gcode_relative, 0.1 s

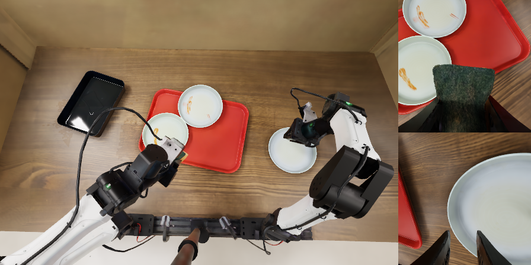R 316 -328 84, 6 34 -94, -23 -91 -35, 26. L 202 78 183, 51 -38 -77, -58 -82 1, 40. Camera 50 -14 874, 33 2 -94, 3 -100 -1

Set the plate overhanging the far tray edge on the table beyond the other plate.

T1 G91 G1 X7.1 Y11.3 Z-0.2 A-0.2 B-0.2 C1.2 S26.4
T2 G91 G1 X0.0 Y0.0 Z0.0 A0.0 B0.0 C0.0 S0.0
